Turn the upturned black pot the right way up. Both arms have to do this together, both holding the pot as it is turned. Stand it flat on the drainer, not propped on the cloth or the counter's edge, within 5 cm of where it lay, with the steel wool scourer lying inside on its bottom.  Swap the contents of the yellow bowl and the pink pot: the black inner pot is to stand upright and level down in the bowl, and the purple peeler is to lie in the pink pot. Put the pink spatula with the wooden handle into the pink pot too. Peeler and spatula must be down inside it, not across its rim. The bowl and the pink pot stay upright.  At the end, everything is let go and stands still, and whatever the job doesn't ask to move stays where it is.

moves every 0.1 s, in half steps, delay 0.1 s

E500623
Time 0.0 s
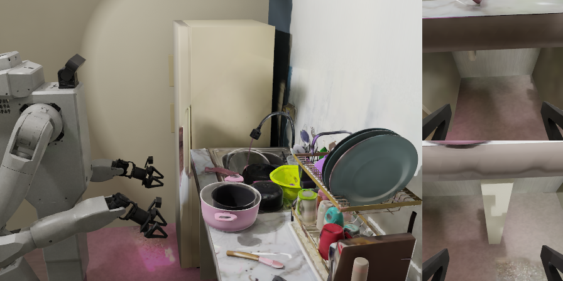C520 R457732611580559509511500401089e314723569 L441735732592537509509501400089e283723712 E500541

R500504498 E500622
E500578
E500518
hold
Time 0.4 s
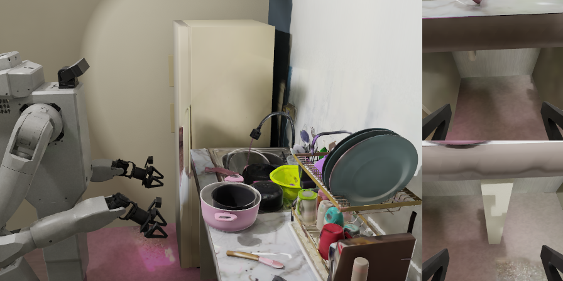C520 R457732611580559509511500401089e314723569 L441735732592537509509501400089e283723712 E500562

hold
R500472500499500506460 L500470498517502494469
R500440500499500512460 L499440494531504489469
R506414503501502512460 L497424490537508488482
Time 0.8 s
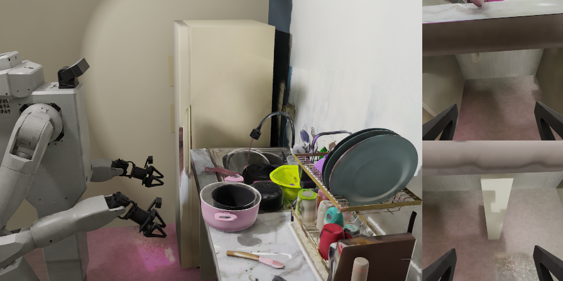C520 R455731610577563509511500401064e315723568 L441732732593535511509508401067e282723713 E500562

R510408503499500510460e614462373 L497426494538508486500
R505410494494498515470e634436339 L497432494538508486500
R503400494492498519486e621420366 L497436490537510488500
R503388494497492514500e600404390 L497438490537512488500
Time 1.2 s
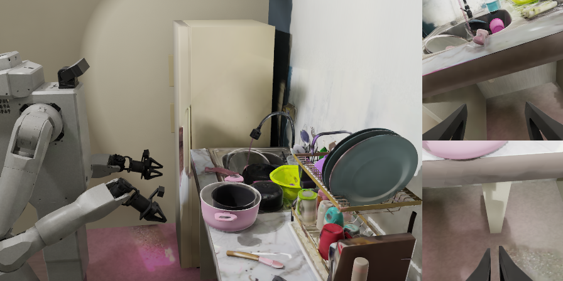C520 R456719611573568508509502400007e328719557 L441718730596522514506533406057e280720723 E500562

R505406494495494510500e563406434 L496458496523508494500
R505442494493500509500e527422477 L498482500508502501500
R502444498500498504500 L498470498514504497500
R495464506501498508500 L497468494515504495500
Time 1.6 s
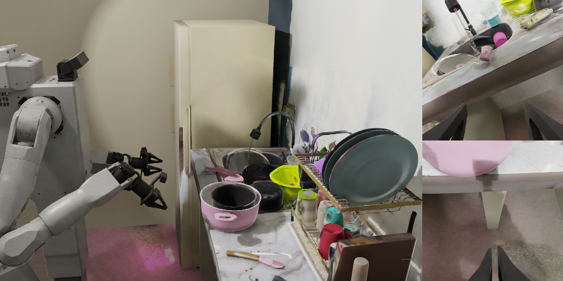C520 R457706610569572508511501401006e339707546 L440712729598516512503547412057e279711731 E500562

R500476500495504508500e493438513 L498478498506502497500e495426508
R502456498497502506500e498422504 L498470498515506495500e496414518
R498460504501502510500e497424510 L496474496514506497500e497412514
R500468500495504510500e492426515 L498480498508504499500e497414506
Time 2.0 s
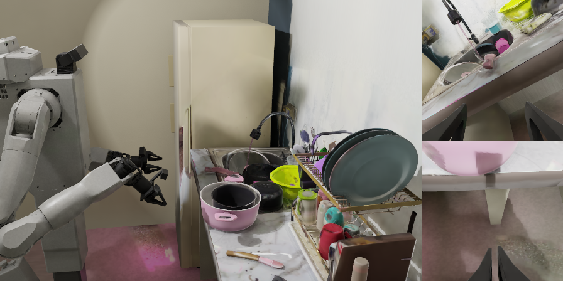C520 R456701611566574510512502401006e338699545 L440708728599511510502555416057e278703733 E500562

R500452498497500508500e500416502 L498466498517506496500e500412516
R500460502499502508500e499422508 L498470496514504497500e501414512
R502468500495506510500e492428519 L498476496506502499500e504416504
R502450500499502508500e501418506 L498468498515506495500e504414517
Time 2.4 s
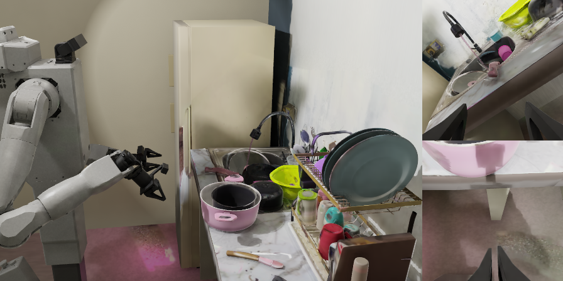C520 R456696610564577509512501401006e339688545 L440704728599508508502562421057e278692736 E500562

R498460504499500510500e499420508 L498472496514508497500e507416513
R502466498493504507500e496426516 L500476500508504499500e510418505
R504448498497502506500e504418504 L502464500517506496500e510418515
R497458506499504512500e499422512 L502468496515506495500e513420511
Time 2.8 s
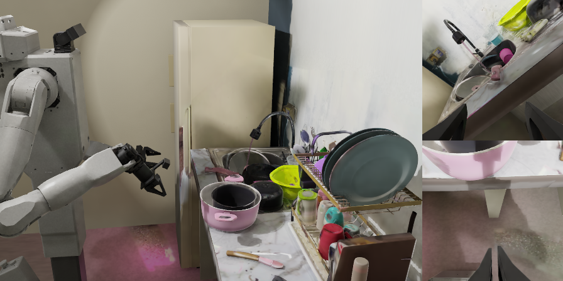C520 R456691610560579508512501401006e339678545 L439702728600506505500568427057e278681739 E500562

R504462517503498494500e504422482 L503458492519510492500e511432529
R510466535510490479500e501420452 L502450496529514491500e510446543
R506474541513480473500 L501444490535520490500
R508478523507480471500 L501446494535520488500
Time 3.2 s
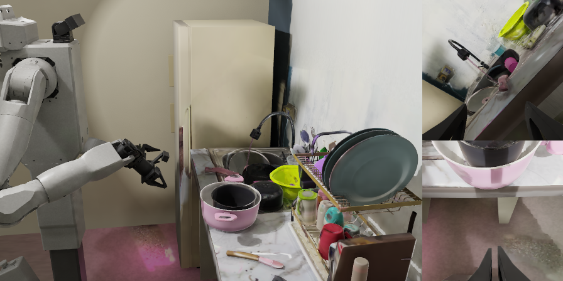C520 R457685617566573518518507402006e339667541 L439696725600500498498579439057e279672745 E500562

R503486526507478471500e504440438 L499454492533522487500
R500492534509474473500e508446447 L499456492533522489500
R503492526505474474500 L499458492533522489500
R510490519501476472500 L499458490531524489500
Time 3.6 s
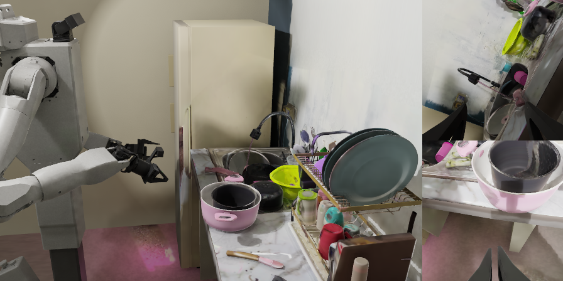C520 R458682625575556535537508407006e340657530 L438688724598495482497591459057e281667757 E500562

R507490527501472474500 L501464492531524489500
R503494528501470476500 L501464492531524489500
R512488523497470474500 L501466490531526489500
R512488521497470476500 L501468490531526489500
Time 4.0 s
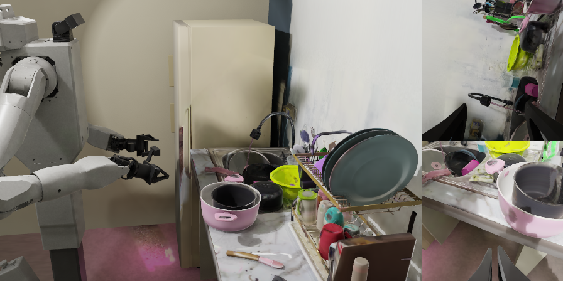C520 R458681631575541551556501417006e342651525 L438683722593494465499598480057e285661770 E500562

R512488523494470477500 L501472492531526489500
R512490523492470477500 L501474492531528491500
R512492523492468477500 L499476490531528491500
R514490522490468479500 L501478492529528489500
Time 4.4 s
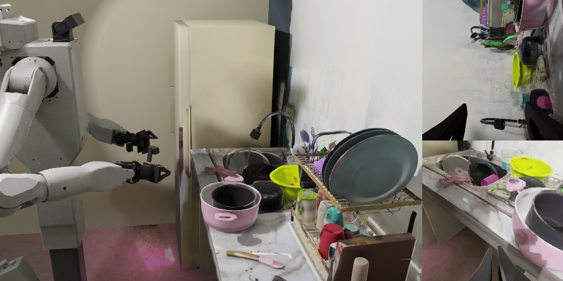C520 R459680637568531567573487432006e348648523 L437679719585498447503600501057e291654782 E500562

R514490522488468481500 L501480492529528489500
R514488524486468480500 L501484492529528491500
R514488524486470480500 L501490492529528491500
R512488521484470480500 L499492494529528491500
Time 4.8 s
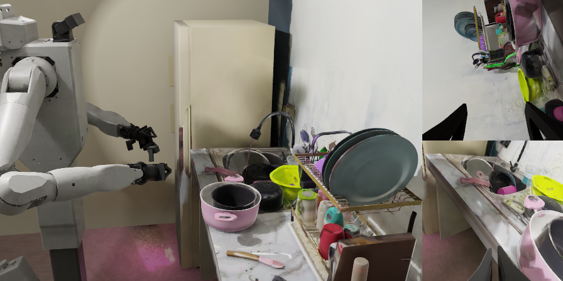C520 R460680642554530579584472453006e355647523 L437677717573505432512597520057e298648792 E500562

R512490521484468482500 L500492496529528491500
R514490524482468484500 L501492494529528491500
R516488522480470484500 L503494494529528491500
R516484524480472484500 L503492494529526491500
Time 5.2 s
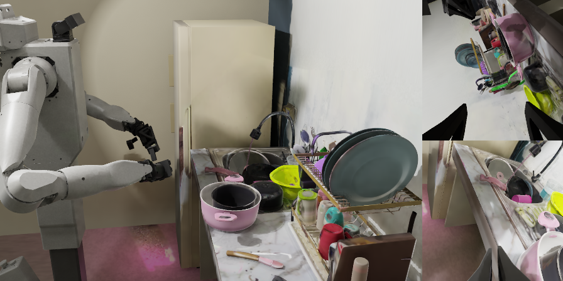C520 R460681646540535585588459475006e362646524 L436677715560515422521592534057e305642798 E500562

R511486525479472486500 L504492496529526489500
R511488525477472488500 L503492494529526489500
R513486526477472488500 L505490494529526489500
R515484526477472488500 L504490496531526489500
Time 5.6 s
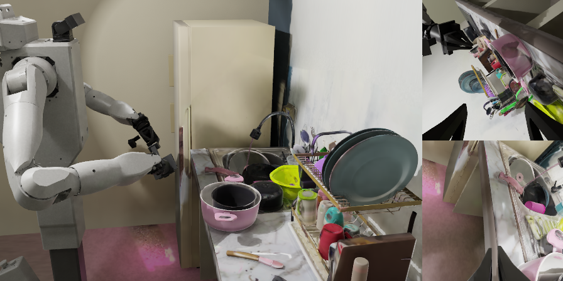C520 R460682651523548585586449505006e372646527 L434678713544530415536580547057e314637804 E500562

R513484526475474487500 L505488494531526489500
R513486528473474489500 L505486494529524489500
R511486527471476491500 L503484490530524487500
R515484528473478489500 L503486490530522487500
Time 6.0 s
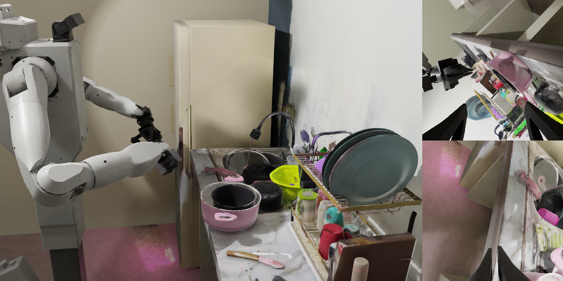C520 R460682655512561578580447529006e381646531 L434679712533545417548568555057e321635806 E500562

R514482520485486492500 L503486494519514492500e531474513
R510486515486488495500 L505484494515512494500e529472515
R505496513480486496500 L502488498521512492500
R505498515478486496500 L506486499523512488500
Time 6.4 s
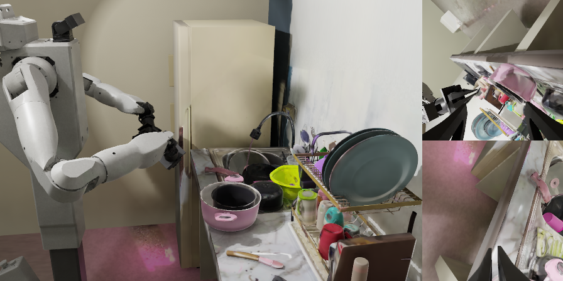C520 R462682658505574567572450549006e391645536 L433679711524557422559555559057e327631808 E500562

R510484517492494495500 L503484492525516489500
R507486511 L499492490529518489500e537480508
R502494500 L503488488534518485500e543476509
L507482489536518484500
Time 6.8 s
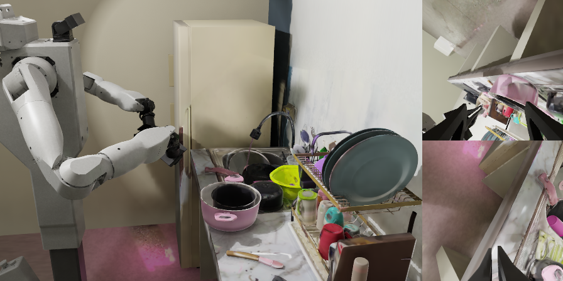C520 R463680661504577563568452555006e395645540 L432680709520570431568541561057e332630809 E500562

L510480497526510487500
L511478495507502493500e516486504
L500492496e506486505
L498496500
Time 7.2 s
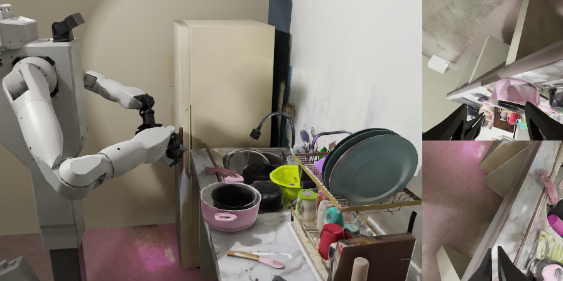C520 R463681660504578563568452555006e395644539 L433679708521577440574528561057e337629809 E500562

L506490505
L504492502
L500496500
L500496500
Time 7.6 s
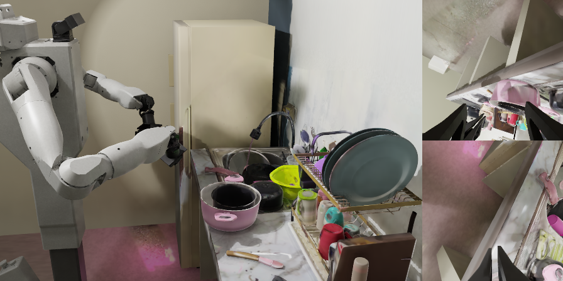C520 R463681660504578563568452555006e395644539 L433678709521577440574528561057e337628809 E500562

L500496500
L500496500
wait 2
L500496498
L500496498 B505500499
L500496500 B510500498
B515500497
L500496500 B518500497
L500496498 B519500497
L500496500 B520500497
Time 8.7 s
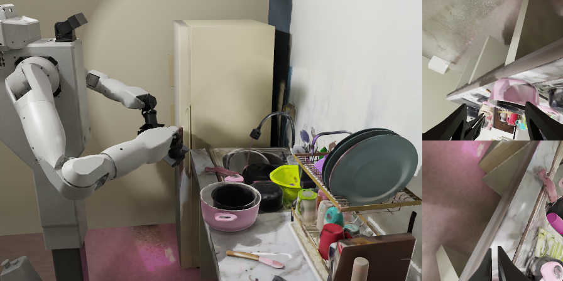C520 R466681660504578563569452555006e398645539 L437678709521577440574528561057e341628810 E500562

B520500497
B520500497
B520500496
B520500497
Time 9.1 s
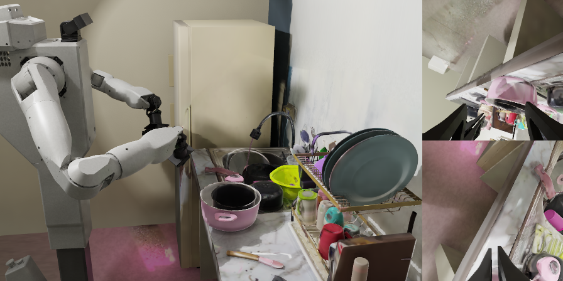C520 R470681660505578563569452554006e401645540 L441678709520577440575527561057e346628810 E500562

B520500497
B520500497
B519500497
B519500497
